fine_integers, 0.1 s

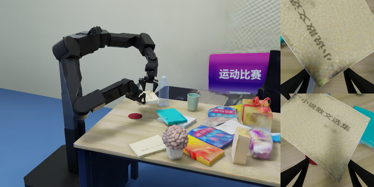R 381 -16 127, 24 55 -80, 92 -40 0, 79. L 381 168 122, 0 -34 -94, -100 -1 1, 64. Camera 977 -1674 820, -31 88 -34, 94 34 0
38073,-1604,12703,-22480,-14768,-7448,7878,38121,16840,12236,20414,-20150,3543,6387

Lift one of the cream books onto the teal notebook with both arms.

40903,-2505,13562,-22353,-14733,-7739,7771,40836,13950,13197,20043,-20327,3951,6066
